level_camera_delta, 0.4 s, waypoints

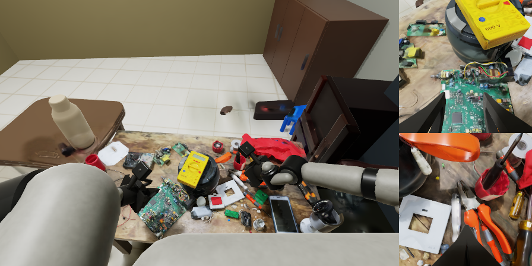R 175 639 416, -29 80 53, 78 -12 61, 0. L -162 600 330, 53 62 58, 70 7 -71, 39. Base. Camera 746, -1 72 69, 100 1 0

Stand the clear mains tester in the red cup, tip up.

R505519485492496506520 L500500500500500500501 B500500500
